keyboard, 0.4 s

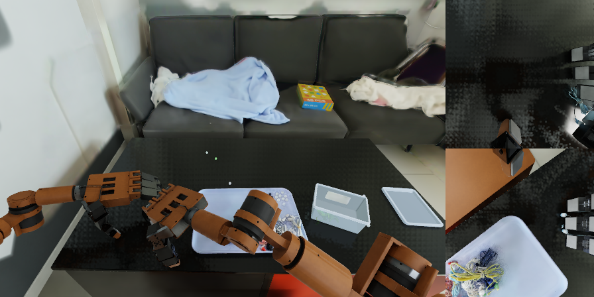R -139 607 316, 30 89 -34, -9 -33 -94, 103, tips -131 -35 145, -210 -152 118, -187 -183 116, -161 -209 104. L -332 652 426, -21 96 -18, 41 25 88, 115, tips -131 42 141, -208 167 92, -184 200 96, -153 224 94. Base. Camera 668, 0 61 79, 100 0 0

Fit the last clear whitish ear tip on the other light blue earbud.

R> d4 s3 z6 index -8 -5 -5 middle -6 -5 -3 ring -7 -5 -5 L> x1
